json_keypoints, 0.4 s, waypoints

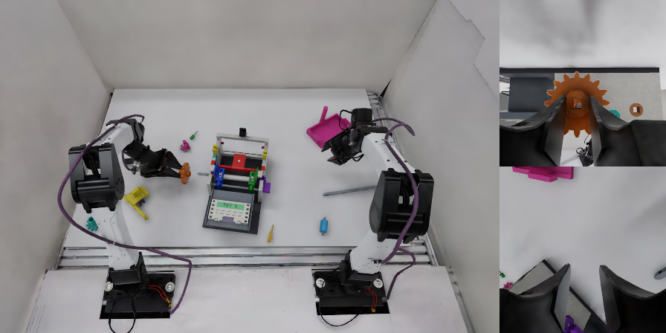R 398 -287 106, 48 10 -87, -72 -53 -45, 30. L 354 222 65, -9 -53 -84, 99 -16 0, 26. Camera -170 -14 946, 53 -1 -85, -1 -100 0
{"right": {"points": [340.4, -298.8, 210.8, 415.7, -273.9, 117.3, 379.4, -300.7, 94.6]}, "left": {"points": [364.6, 285.7, 166.2, 376.9, 218.1, 65.2, 331.6, 225.3, 65.2]}}

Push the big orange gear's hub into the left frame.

{"right": {"points": [316.6, -350.0, 210.8, 359.0, -351.1, 95.8, 311.2, -362.6, 89.0]}, "left": {"points": [363.7, 285.2, 169.4, 364.2, 220.2, 68.0, 344.4, 223.1, 68.0]}}
